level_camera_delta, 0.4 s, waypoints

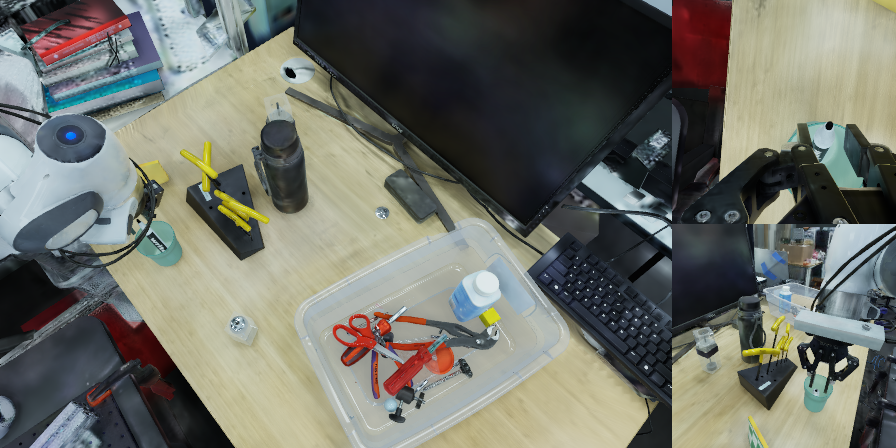R -374 737 374, -20 96 17, 68 1 73, 31. Camera 854, 0 89 45, 100 0 0

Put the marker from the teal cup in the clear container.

R498517505501500498501
